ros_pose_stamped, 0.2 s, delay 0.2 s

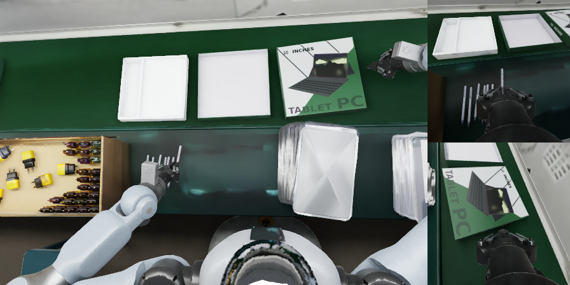R 657 -354 67, 31 36 -88, 94 -23 24, 0. L 329 307 48, 52 -12 -85, -17 -99 3, 7. Camera 135 5 1192, 23 15 -96, 3 -99 -14
right_pose: {position: {x: 0.6569, y: -0.3535, z: 0.0670}, orientation: {x: -0.746, y: -0.620, z: -0.240, w: 0.041}}
right_gripper: {position: 0.0000}
left_pose: {position: {x: 0.3287, y: 0.3068, z: 0.0482}, orientation: {x: 0.958, y: -0.077, z: 0.273, w: 0.039}}
left_gripper: {position: 0.0073}

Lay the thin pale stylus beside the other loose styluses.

right_pose: {position: {x: 0.6569, y: -0.3534, z: 0.0670}, orientation: {x: -0.746, y: -0.620, z: -0.240, w: 0.041}}
left_pose: {position: {x: 0.3192, y: 0.3119, z: 0.0465}, orientation: {x: 0.958, y: -0.076, z: 0.275, w: 0.037}}
left_gripper: {position: 0.0000}
